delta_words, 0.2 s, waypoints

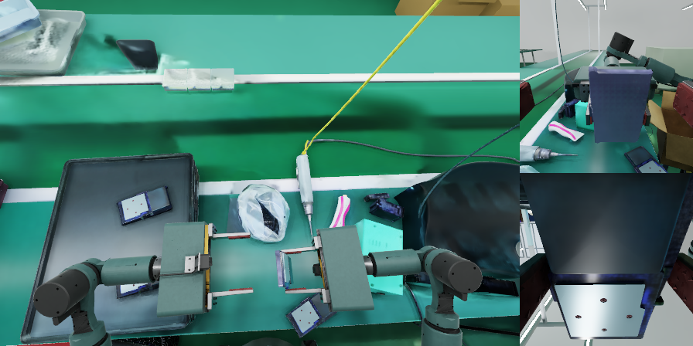R 80 550 38, -99 12 -7, 7 1 -100, 65. L -9 489 49, 100 -7 7, 7 0 -100, 85. Camera 759, 3 91 42, 100 -4 0

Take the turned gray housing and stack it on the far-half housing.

R right 1 up 29 away 11 tipnear 1 cw 1 tipleft 12 close 41 L right 23 up 9 away 2 cw 1 tipright 5 open 1
